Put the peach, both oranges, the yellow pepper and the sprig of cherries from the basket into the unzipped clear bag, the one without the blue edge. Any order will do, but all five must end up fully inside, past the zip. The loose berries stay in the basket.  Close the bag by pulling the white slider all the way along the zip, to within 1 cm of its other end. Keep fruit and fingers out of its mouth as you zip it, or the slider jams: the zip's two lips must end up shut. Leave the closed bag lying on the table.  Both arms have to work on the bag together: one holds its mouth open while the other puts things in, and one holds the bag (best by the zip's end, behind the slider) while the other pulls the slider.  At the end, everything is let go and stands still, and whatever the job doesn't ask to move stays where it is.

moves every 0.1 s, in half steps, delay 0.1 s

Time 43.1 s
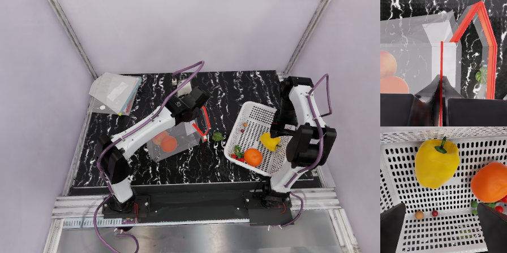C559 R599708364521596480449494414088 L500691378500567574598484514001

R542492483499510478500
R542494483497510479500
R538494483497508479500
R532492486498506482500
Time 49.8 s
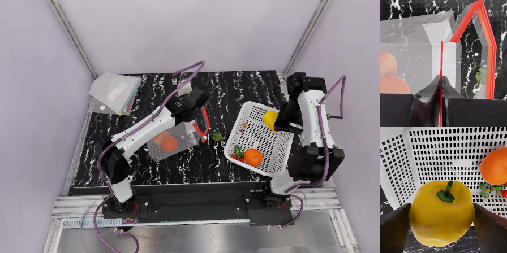C559 R594692366515599505453512413072 L500691378500567574598485514001

R408470525511452544490
R406476525508452545490
R406478525508454545490
R406476527508454547490
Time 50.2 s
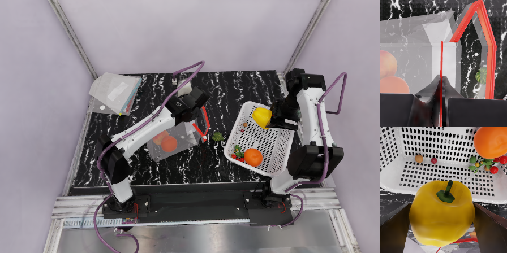C559 R581690369495600508468506405072 L500691378500567574598485514001

R404472526510456548490
R404470526510456548490
R404470524510456550490
R404468524512458552490
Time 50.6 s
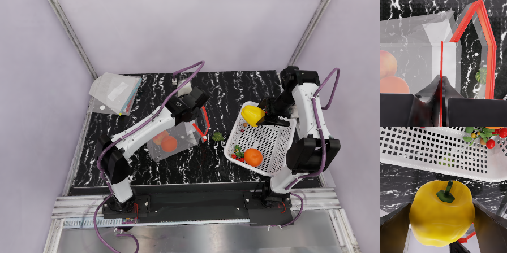C559 R569689372474596505485501401072 L500691378500567574598485514001

R404466524509460554490
R403464522511460554490
R400462526515462554490
R401462522517462557490
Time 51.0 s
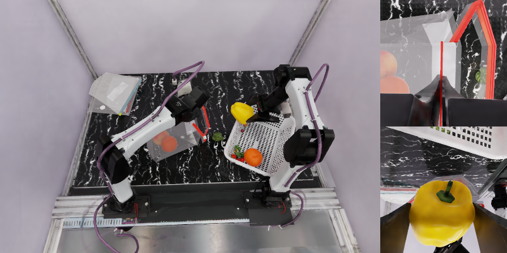C559 R554688374451587497503499400072 L500691378500567574598485514001

R404458526523464557490
R406456531527466558490
R407456533531466558490
R405454533533466559490
